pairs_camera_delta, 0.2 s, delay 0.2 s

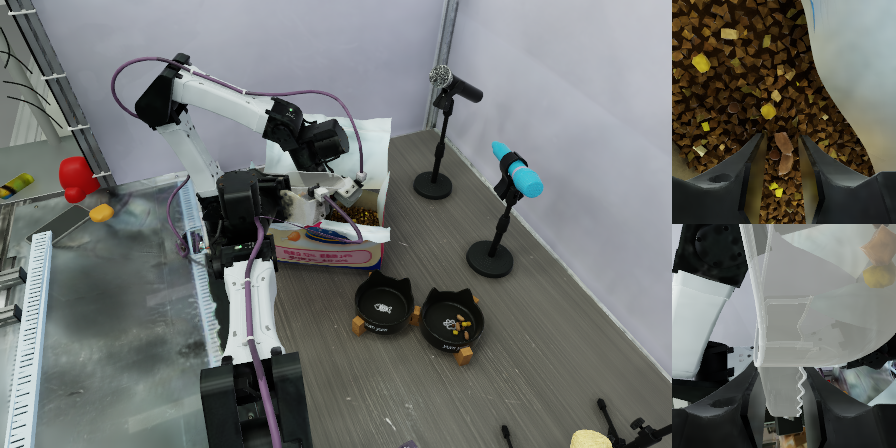R -147 -81 820, 15 -57 81, 12 82 56, 26. L -27 -11 1023, 38 82 42, -60 57 -56, 22. Camera 843, 0 -70 -72

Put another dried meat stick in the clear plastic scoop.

R: position x=+0 y=+0 z=+0 grip=-26 | L: position x=+1 y=+3 z=+3 rotation rx=+0.1 ry=-0.2 rz=+0.1 grip=+1
